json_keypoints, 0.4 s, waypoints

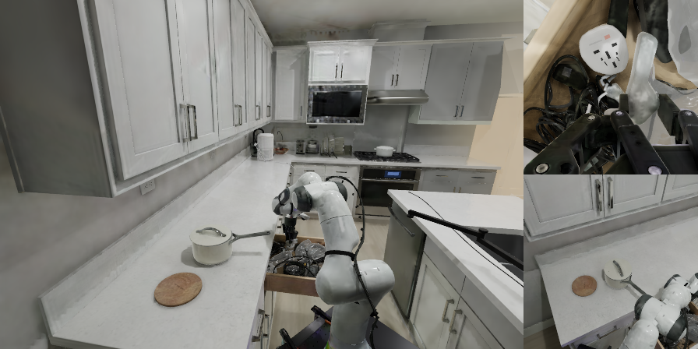R 618 -339 -77, 2 1 -100, -98 18 -2, 31. Camera -312 622 723, 75 -60 -27, -62 -78 0
{"arm": {"points": [615.5, -341.0, 42.8, 642.9, -344.1, -76.7, 592.6, -334.8, -77.6]}}

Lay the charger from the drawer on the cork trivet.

{"arm": {"points": [602.1, -338.5, 74.8, 611.7, -339.6, -45.2, 591.7, -335.9, -45.1]}}
